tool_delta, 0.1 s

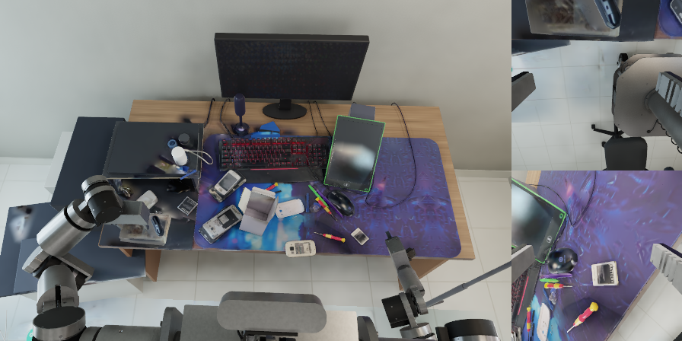R 446 1271 417, 6 64 77, 39 69 -61, 78. L -399 1152 440, 4 100 1, 100 -4 -4, 78. Camera 1402, -1 87 49, 100 1 0

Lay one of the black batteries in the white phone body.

R487490516493494522500 L500503499500500500499
